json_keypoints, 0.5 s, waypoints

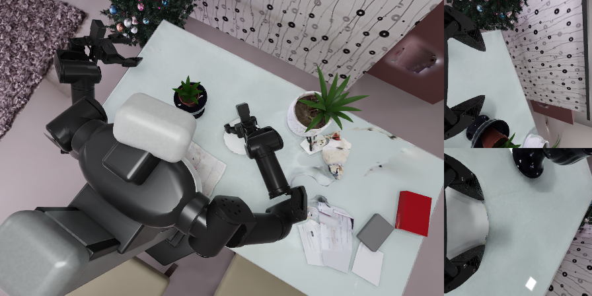R 432 -38 1, 35 47 -81, 81 -59 0, 92. L 379 444 233, 75 -30 -59, -38 -92 -2, 92. Camera 52 -214 1199, 18 13 -97, 58 -82 0
{"right": {"points": [390.1, -94.0, 98.5, 386.4, -4.4, 0.9, 477.2, -70.8, 1.4]}, "left": {"points": [288.5, 479.8, 303.8, 357.3, 391.8, 232.4, 400.4, 495.6, 234.5]}}

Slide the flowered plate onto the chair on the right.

{"right": {"points": [386.4, -99.7, 96.4, 382.3, -10.5, -1.5, 473.0, -77.0, -1.3]}}
